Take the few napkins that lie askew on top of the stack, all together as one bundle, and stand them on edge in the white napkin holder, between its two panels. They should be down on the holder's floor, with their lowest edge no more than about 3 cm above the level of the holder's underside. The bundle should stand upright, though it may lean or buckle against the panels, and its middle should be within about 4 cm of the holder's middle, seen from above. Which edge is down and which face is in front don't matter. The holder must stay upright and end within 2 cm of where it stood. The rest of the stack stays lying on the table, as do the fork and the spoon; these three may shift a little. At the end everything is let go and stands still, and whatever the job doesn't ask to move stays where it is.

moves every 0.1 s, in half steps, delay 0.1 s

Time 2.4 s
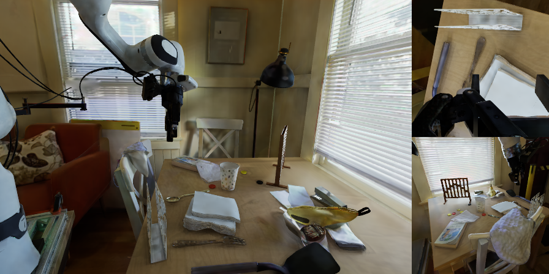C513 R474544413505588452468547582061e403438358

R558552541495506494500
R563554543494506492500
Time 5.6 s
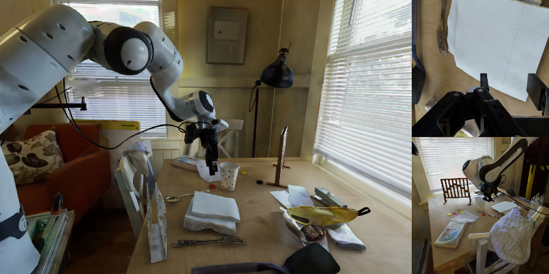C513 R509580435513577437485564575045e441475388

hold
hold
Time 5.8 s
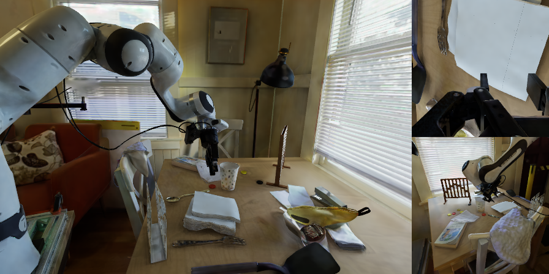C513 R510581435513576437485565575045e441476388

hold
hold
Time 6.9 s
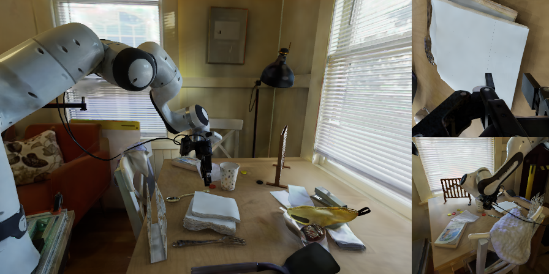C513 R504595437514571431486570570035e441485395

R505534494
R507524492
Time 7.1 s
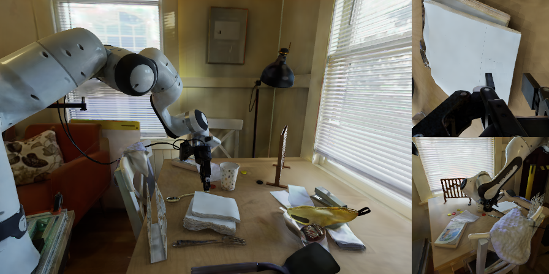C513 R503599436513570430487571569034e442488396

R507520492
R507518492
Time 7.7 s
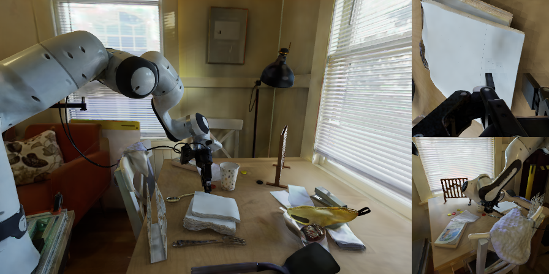C513 R504601434513569429488573568034e442490396

R501522492
R501518494
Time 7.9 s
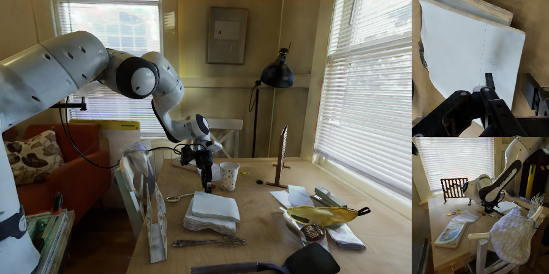C513 R505602433513569428488573568034e442490396

R500514497
R500512497
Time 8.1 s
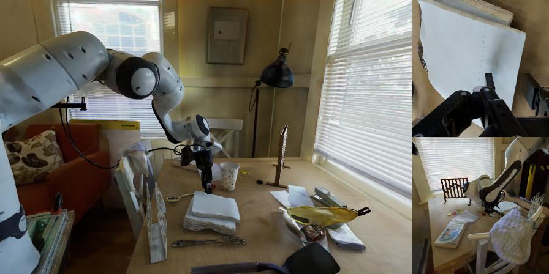C513 R505603432513569428488573568034e443490396

R499512498
R499508496
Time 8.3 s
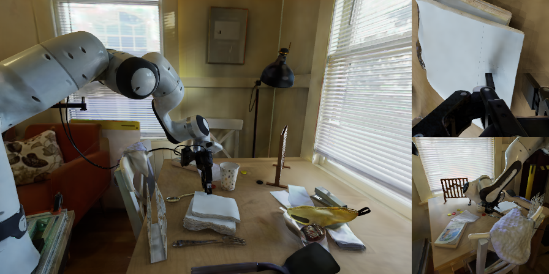C513 R505603433513569429488572568034e443490396

R498502497
R497496500
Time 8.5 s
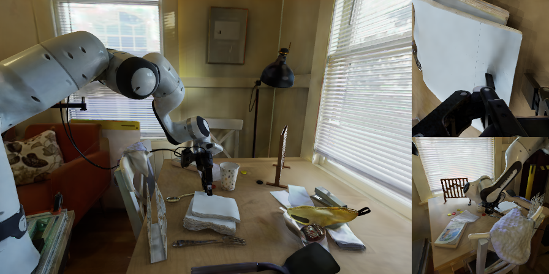C513 R505604432513570430487571569034e443490395

R496496501
R496496501
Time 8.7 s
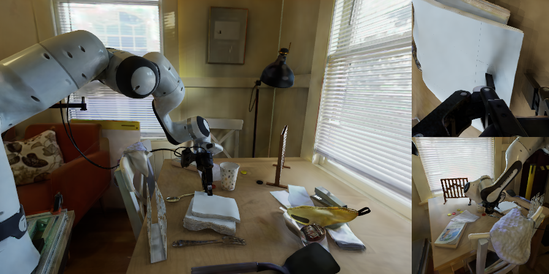C513 R505605432513571430487571569034e443489395

R496496501
R498496501
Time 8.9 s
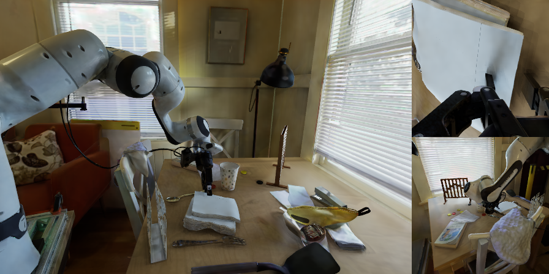C513 R505604432513571431487571570034e443489395

hold
hold
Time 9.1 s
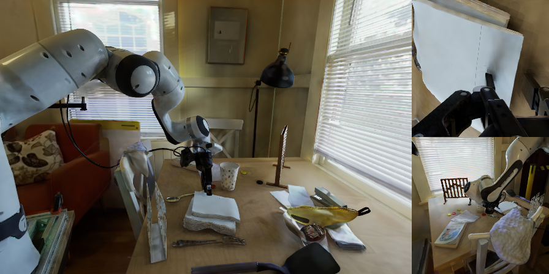C513 R505604432513571431487571570034e443489395

hold
hold
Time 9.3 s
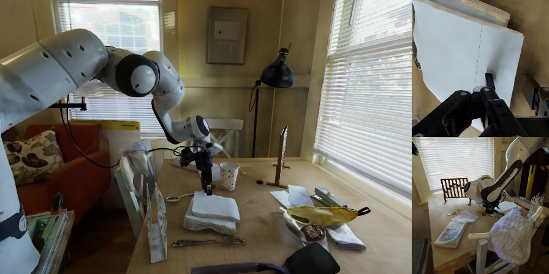C513 R505604432513571431487571570034e443488394

hold
R500500500497500500466
R500500500497500500466
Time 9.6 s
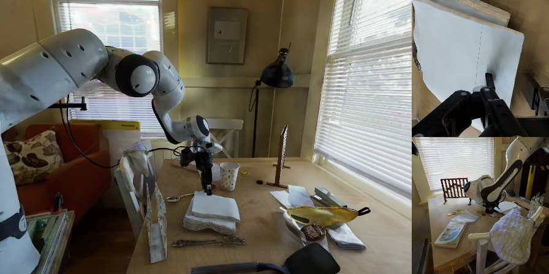C513 R505604432513571431487571570033e443488394

R500500500497500500469
R500500500498500501478
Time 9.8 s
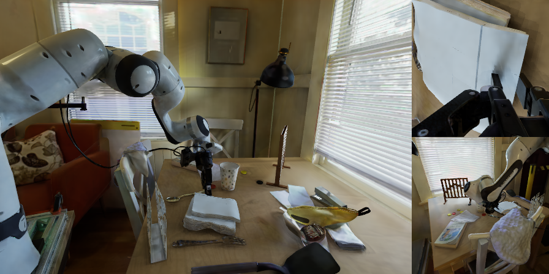C513 R505604432513571431487571570018e443488394

R500500500498500501486
R500500500498500501486
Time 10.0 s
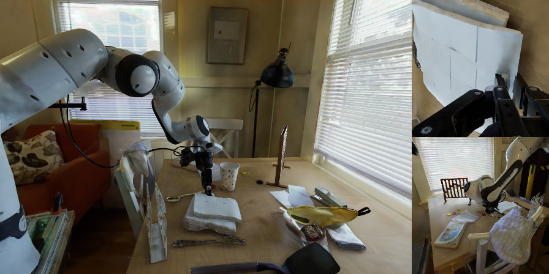C513 R505604432513571431487571570014e443488394

R500500500498500501486
hold
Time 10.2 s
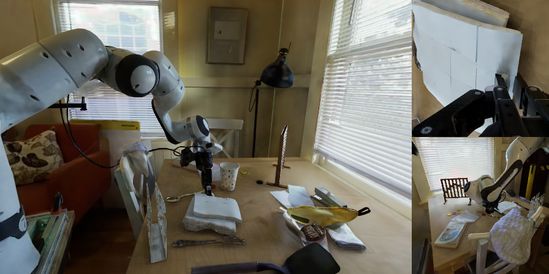C513 R505604432513571431487571570014e443488394

hold
hold
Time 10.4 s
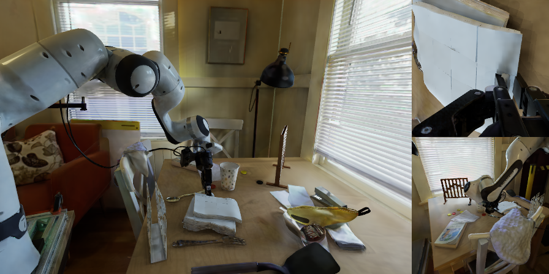C513 R505604432513571430487571569013e443488394

hold
hold
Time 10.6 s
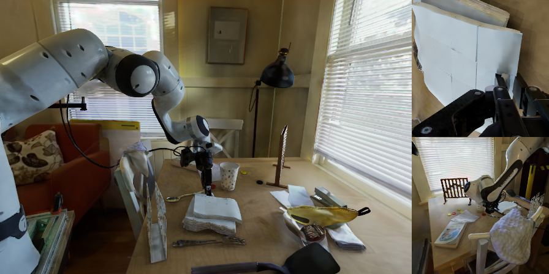C513 R505604432513570430487571569013e443488394

hold
hold
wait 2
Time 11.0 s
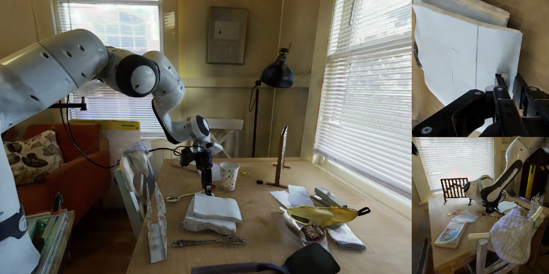C513 R505604432513570430487571569013e443489395

hold
hold
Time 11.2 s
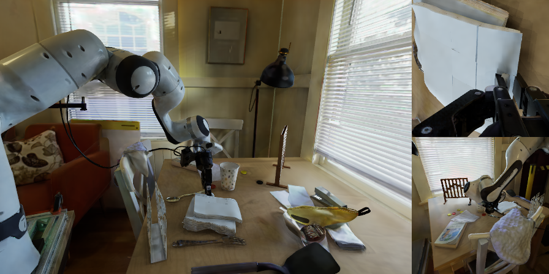C513 R505604432513570430487571569013e443489395

hold
hold
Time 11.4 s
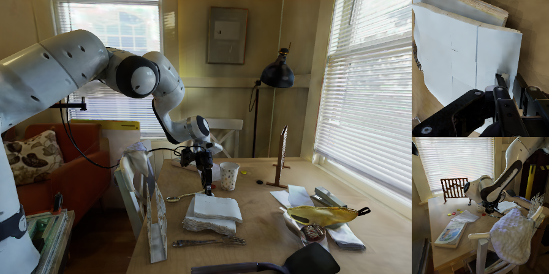C513 R505604432513570430487571569013e443489395

hold
R499488496504498499490
R500474493510496500490
R501440484523490500490
R501408474537484502490
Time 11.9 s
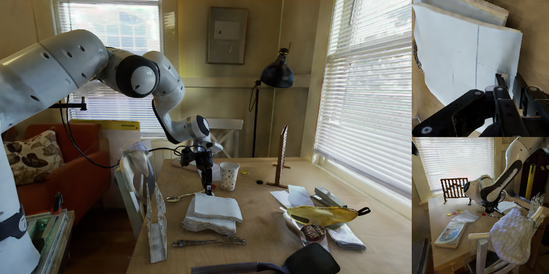C513 R505603433514572432486569571013e443486393

R494376459545478503490
R485358444548474504490
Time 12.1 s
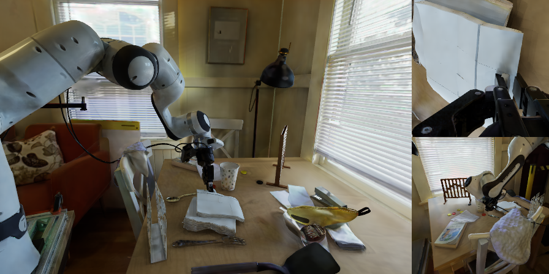C513 R507599434516577438483564575013e443481390

R471354432548470504490
R456362425545468503490
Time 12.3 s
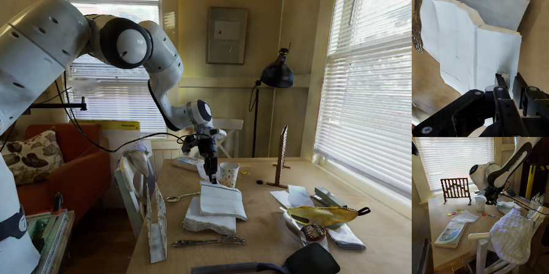C513 R510586433519586452476551582013e440466379

R447374423544466505490
R444384422542464506490
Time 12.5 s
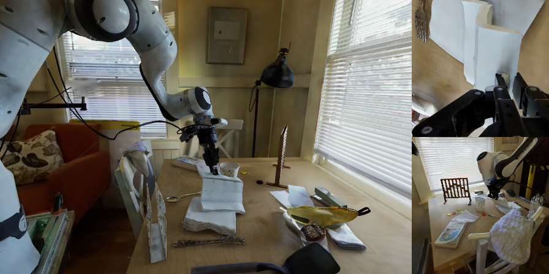C513 R510578430521590461470544585013e435458372

R443394421539464506490
R445400421539462506490
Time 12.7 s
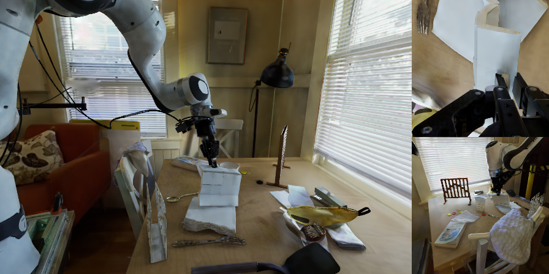C513 R508569428521594473461533586013e428449364

R445406424536462505490
R447410423535462506490
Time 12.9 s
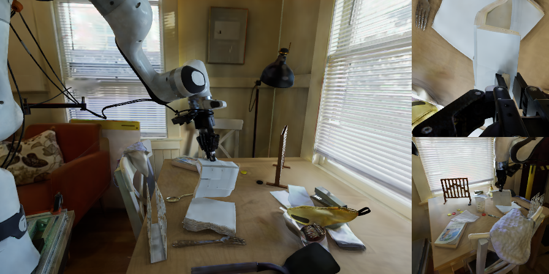C513 R506562424520597485451523584013e419443358

R448416424534462505490
R451420425532462506490
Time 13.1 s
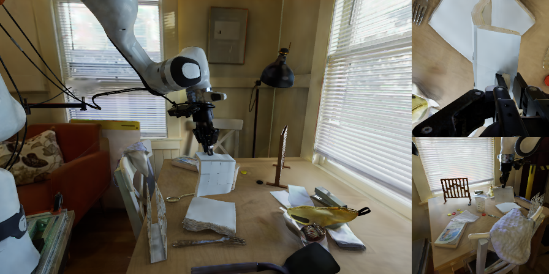C513 R502553420515599500439510579013e408438353

R454428422531462504490
R457432420529462506490
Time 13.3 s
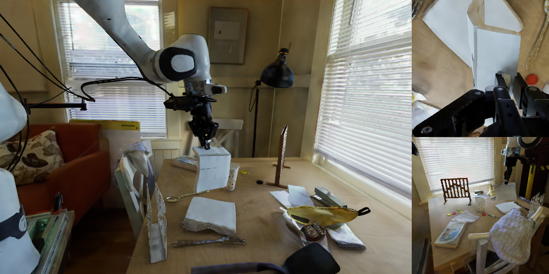C513 R500547417512599510431501572013e400436351

R453440421526462511490
R449444426525462514490
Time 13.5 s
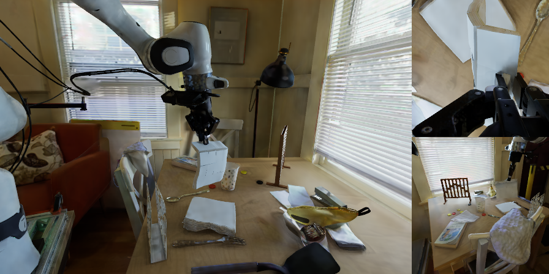C513 R498542412508598519423494564013e394435349

R445448431525462516490
R446452435524462519490
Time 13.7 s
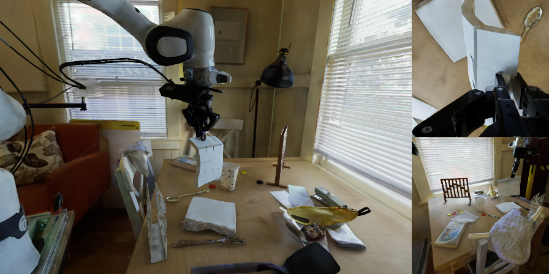C513 R496539409502597524419488557013e391435347

R447456437523462520490
R451458442521462522490
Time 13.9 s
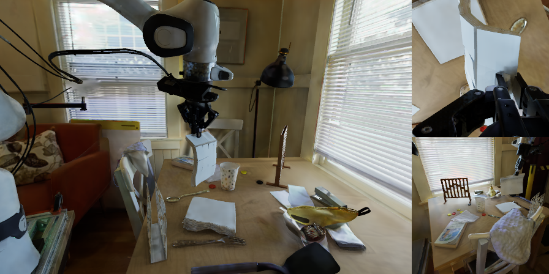C513 R492535404494596529414481546013e389435345

R455462444520462523490
R455464444519462526490
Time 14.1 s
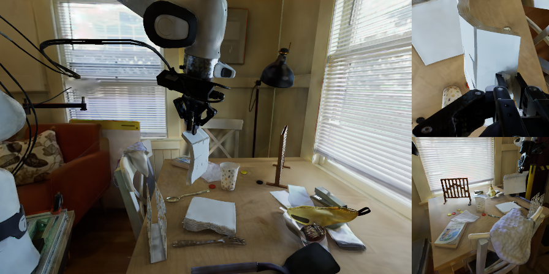C513 R488531400485593533410473535013e389435343

R456470445518460527490
R461476444516460528490
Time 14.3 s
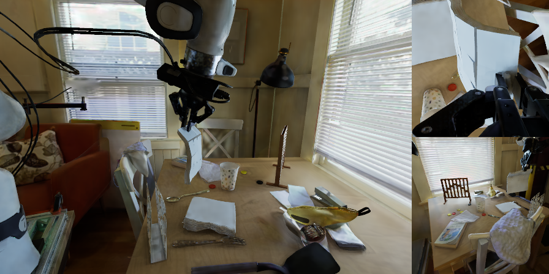C513 R484528396475591534409466523013e390434342

R462484443512460529490
R464488439509460528490
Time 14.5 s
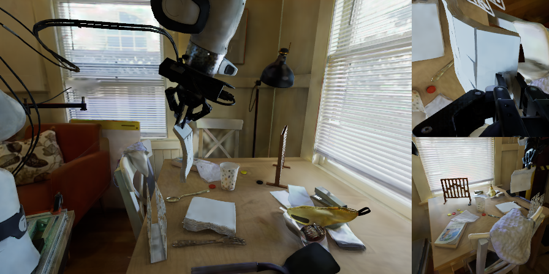C513 R480525392465587535409459511013e392435342

R465494434504460529490
R467496430502458529490
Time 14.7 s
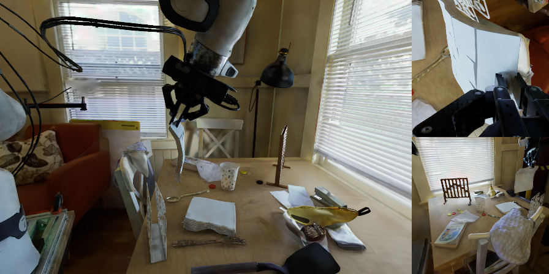C513 R477524389455583533412452499013e396435342

R467500430499460528490
R469502433498464524490
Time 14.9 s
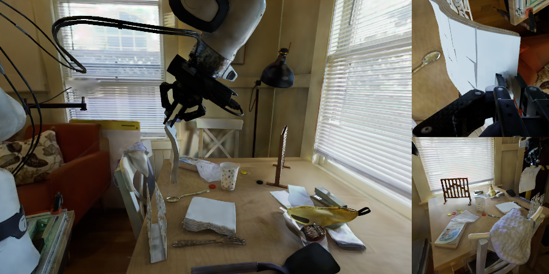C513 R473523384445579528417446488013e400435343

R478504444497472520490
R481504449495476516490
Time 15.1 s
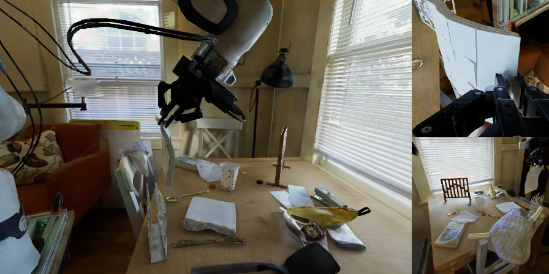C513 R470523380436574521423440478013e404436343

R483504455495480514490
R484504459496484511490
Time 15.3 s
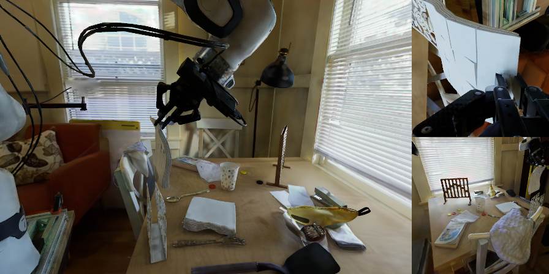C513 R469523378433572518426438474013e406437344

R486504465494486509490
R489504468493488508490
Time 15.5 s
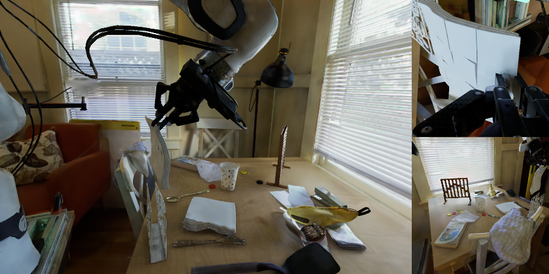C513 R468523376430570515429436471013e407437344

R492504473495492506490
R492504476494492505490
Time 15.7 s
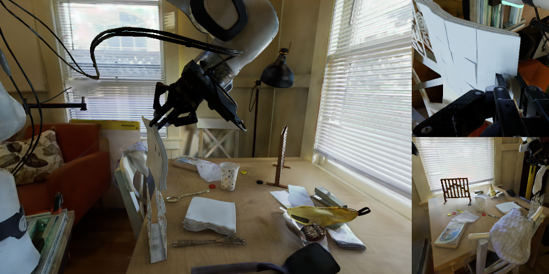C513 R467523374428569512431434469013e408437344

R489506476494490505490
R489506476494490505490
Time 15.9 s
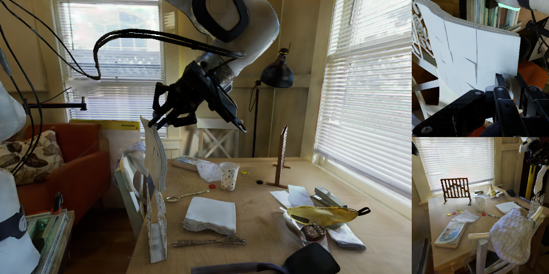C513 R466523373427568510433433467013e409437344

R493504480495494504490
R495504484
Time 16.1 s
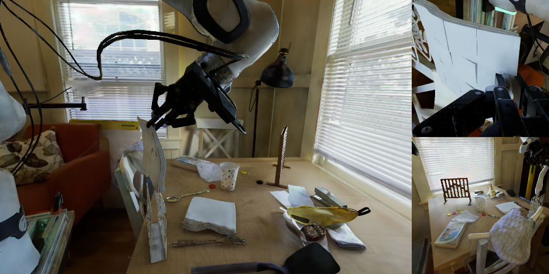C513 R466523372426567508435432466013e410437344

R498504487
R498504487
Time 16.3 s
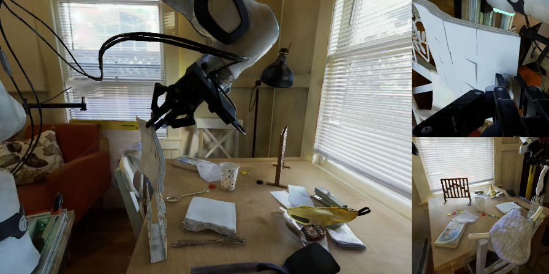C513 R465523372426566508435432465013e410438345

R498504487
R498504487
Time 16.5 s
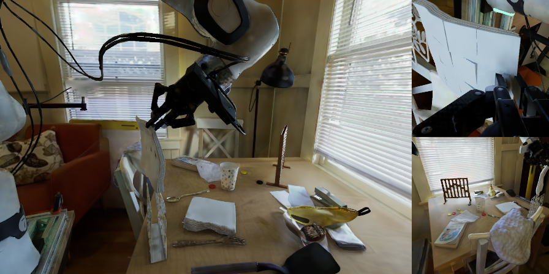C513 R465523372426566507436432466013e410438345

R499502488
R497502492
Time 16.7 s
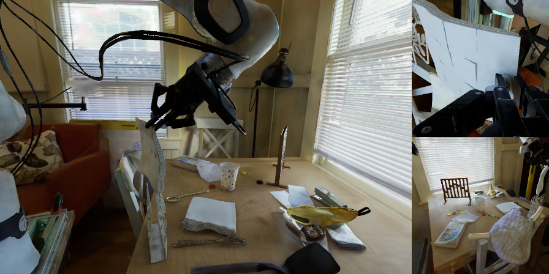C513 R465523371426567506436432466013e410438345

R499502496
R498502497
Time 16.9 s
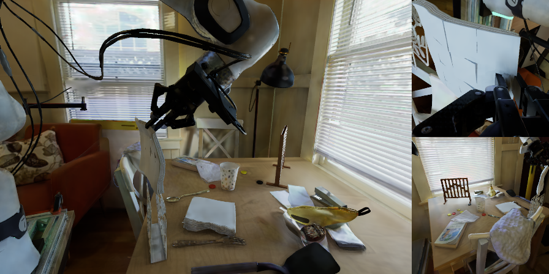C513 R465523371426567506436431466013e410438345

hold
hold
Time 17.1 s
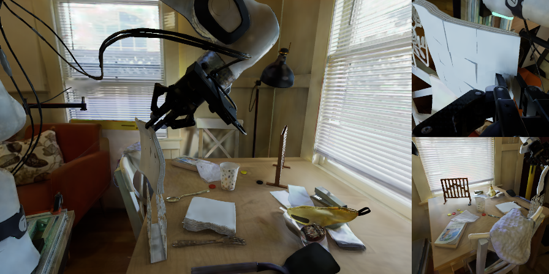C513 R465523370426567506436431466013e410438345

hold
R497502502
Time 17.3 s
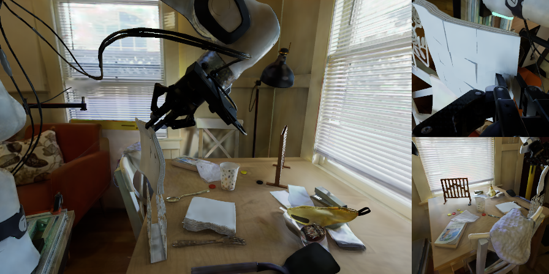C513 R465523370426567506436431467013e410438344

R497500502
hold
hold
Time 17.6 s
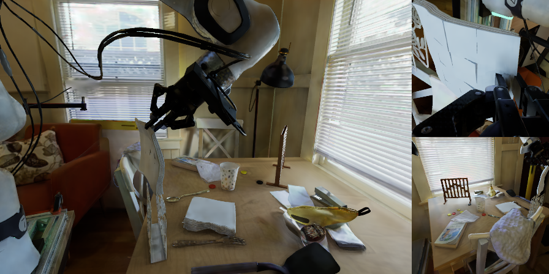C513 R465524370426566506436431467013e410438344

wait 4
R500504500500504500490
R502508499500508500490
R502514496502516499490
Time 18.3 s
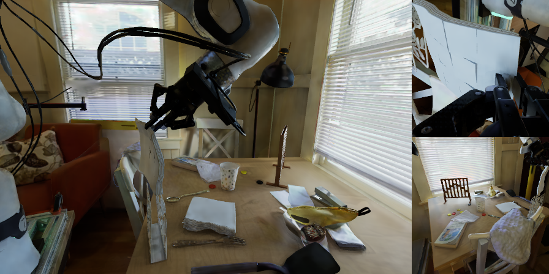C513 R465524370425566506436431468013e410438344

R505520496502524499490
R507534500503524498490
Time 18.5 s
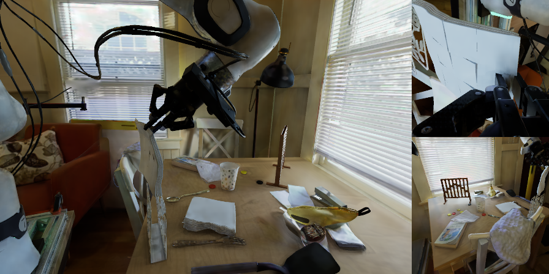C513 R465524369425566508435430470013e410438344

R506544501502522496490
R504558505502516496490
